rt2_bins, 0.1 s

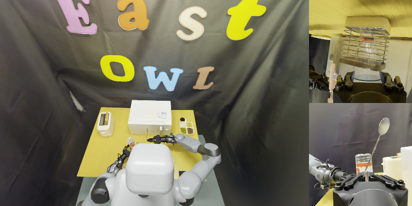R 412 25 211, -9 100 -2, 99 9 -8, 9. L 401 162 121, 84 -54 -8, 52 84 -15, 62. Camera -72 -51 1382, 62 2 -78, 3 -100 0

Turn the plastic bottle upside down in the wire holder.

0 128 128 128 128 128 128 255 128 128 127 128 128 128 106
